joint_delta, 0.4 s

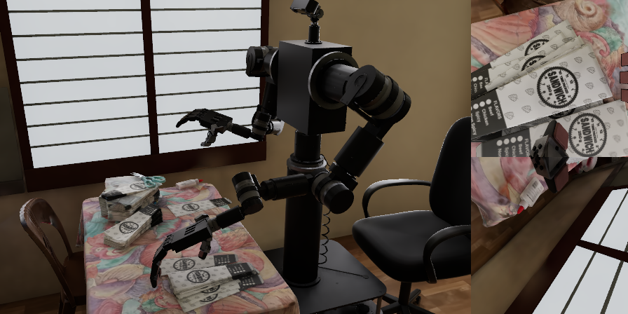R joints 95 -78 -132 -109 -90 86 63, 353 -473 239, 93 1 -38, 1 -100 0, 117, tips -37 84 168, 68 210 227, 65 238 202, 65 258 170. L joints 55 95 82 57 154 32 49, 612 334 58, 4 -75 -67, -72 -48 50, 117, tips -32 -92 163, 53 -217 211, 48 -243 186, 46 -261 153. Camera 947 1677 957, -32 -88 -34, -94 34 0

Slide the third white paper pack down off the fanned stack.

Rt500500499i500500500m500500500r499500500 L501510493531526526482499t500500500i500500500m500500500
